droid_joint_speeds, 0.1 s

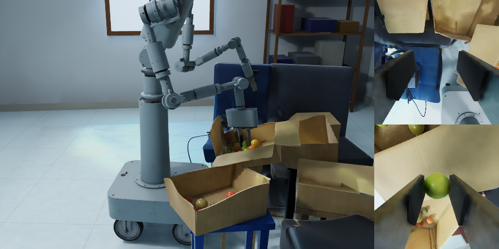R joints 132 -79 -112 -87 8 93 -42, 478 -278 283, 17 -11 -98, 87 -45 20, 33. L joints -109 -97 119 -120 19 98 -21, 541 300 421, 40 1 -92, 1 -100 0, 59. Base. Head -24 71. Camera 397 -2061 1027, -11 93 -34, 99 12 0

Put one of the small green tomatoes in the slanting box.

[0.40, -0.57, -0.27, 0.72, -0.48, -0.19, 0.41, 0.65, 0.00, 0.00, 0.00, 0.00, 0.00, 0.00, 0.00, 0.35, 0.000, 0.000, 0.00, 0.00, 0.00]
